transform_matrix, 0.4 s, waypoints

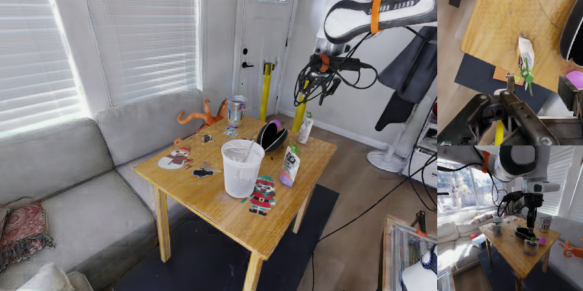R 484 -246 173, 2 -3 -100, 93 37 1, 53. Camera 348 604 468, 46 -71 -53, -83 -55 2
matrix: -0.369 0.929 0.020 0.484 0.929 0.370 -0.030 -0.246 -0.035 0.007 -0.999 0.173; gripper: 0.053

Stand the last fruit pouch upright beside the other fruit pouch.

matrix: -0.398 0.917 -0.002 0.486 0.917 0.398 -0.004 -0.262 -0.003 -0.003 -1.000 0.171; gripper: 0.052
